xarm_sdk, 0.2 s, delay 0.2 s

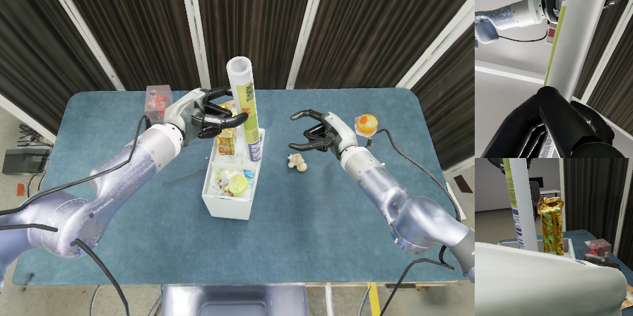R 507 -145 322, 13 98 -12, 99 -14 -8, 71, tips -27 91 121, -44 149 130, -36 79 73, -54 75 74, -70 76 61. L 469 -23 471, 9 -98 16, 97 5 -25, 36, tips 17 99 112, 39 132 133, 40 84 70, 54 79 61, 67 79 52. Camera 203 -17 854, 40 1 -91, 1 -100 0
right.set_servo_cartesian([507.3, -145.0, 321.6, -146.5, -82.0, 48.6])
right.set_gripper_position(605)
right.move_thumb(-26.8, 91.1, 121.2)
right.move_index(-44.5, 149.2, 130.4)
right.move_middle(-36.1, 79.4, 73.1)
right.move_ring(-54.4, 75.3, 74.2)
right.move_little(-69.7, 76.1, 61.2)
left.set_servo_cartesian([469.2, -22.8, 471.1, -58.1, 72.8, -143.8])
left.set_gripper_position(316)
left.move_thumb(17.3, 98.9, 111.8)
left.move_index(39.5, 131.7, 133.1)
left.move_middle(40.4, 84.0, 70.1)
left.move_ring(54.1, 79.3, 61.4)
left.move_little(67.3, 79.3, 52.2)

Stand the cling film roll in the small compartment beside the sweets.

right.set_servo_cartesian([507.1, -144.8, 321.3, -146.4, -82.0, 48.5])
right.set_gripper_position(654)
right.move_thumb(-26.6, 91.5, 120.9)
right.move_index(-44.4, 148.8, 130.5)
left.set_servo_cartesian([470.9, -22.9, 461.1, -59.0, 72.7, -144.9])
left.set_gripper_position(0)
left.move_thumb(17.4, 98.8, 111.9)
